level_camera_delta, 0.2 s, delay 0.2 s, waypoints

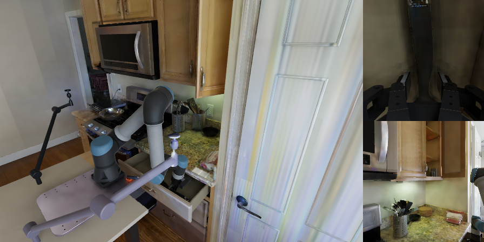R -54 930 949, -20 97 16, -62 0 -78, 36. Camera 790, 0 40 92, 100 0 0

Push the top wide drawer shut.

R501488498500499500501
